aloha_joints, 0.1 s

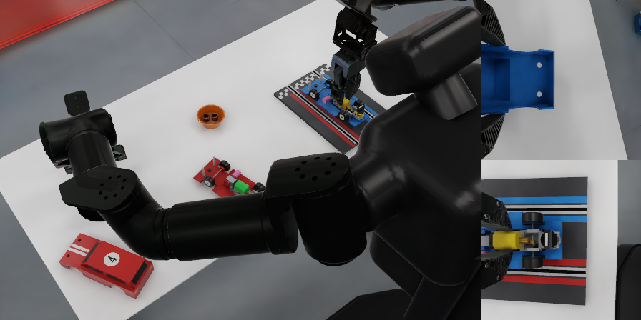R joints -87 -47 108 -73 42 -57 41, 449 -293 54, 0 0 -100, -6 100 0, 24. L joints -70 47 -73 -63 73 51 -2, 626 347 75, 47 -14 -87, -28 -96 0, 80. Camera -280 566 1170, 51 -36 -78, -59 -81 -1
[-1.215, 0.819, -1.282, -1.107, 1.269, 0.887, -0.040, 0.84, -1.517, -0.824, 1.885, -1.280, 0.731, -0.991, 0.722, 0.25]

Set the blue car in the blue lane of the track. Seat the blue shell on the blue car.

[-1.215, 0.819, -1.282, -1.107, 1.269, 0.887, -0.040, 0.71, -1.527, -0.837, 1.883, -1.240, 0.780, -1.026, 0.664, 0.12]
